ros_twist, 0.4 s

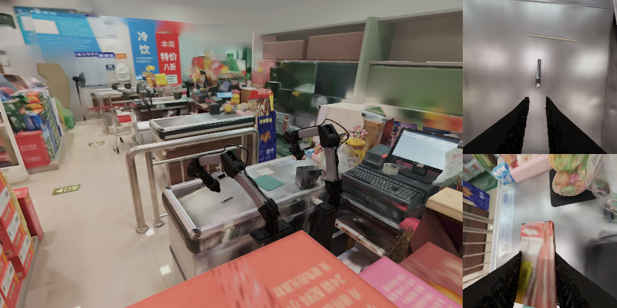R 406 -335 163, 25 -57 -78, -94 4 -34, 46. L 423 312 74, 1 -58 -81, -100 -4 2, 27. Camera -743 891 836, 80 -47 -37, -50 -87 0

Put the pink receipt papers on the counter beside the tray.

right_twist: {linear: {x: 0.055, y: 0.011, z: -0.103}, angular: {x: -0.15, y: 0.05, z: 0.09}}
right_gripper: {position: 0.031}
left_twist: {linear: {x: 0.000, y: 0.000, z: 0.000}, angular: {x: 0.00, y: 0.00, z: 0.00}}
left_gripper: {position: 0.029}
